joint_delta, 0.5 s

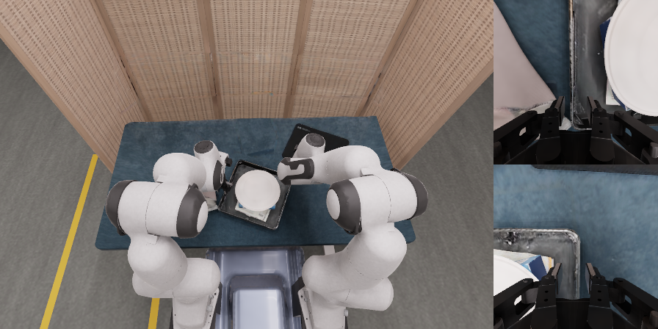R joints -15 10 25 -144 5 156 -22, 472 -153 95, 4 11 -99, -31 -94 -12, 30. L joints 2 3 -12 -152 -13 152 -24, 411 168 94, -4 -11 -99, -31 -94 12, 29. Camera -126 28 1239, 50 2 -86, 3 -100 -1

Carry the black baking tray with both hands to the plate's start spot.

R532586460501443582538501 L502593499503499589512500
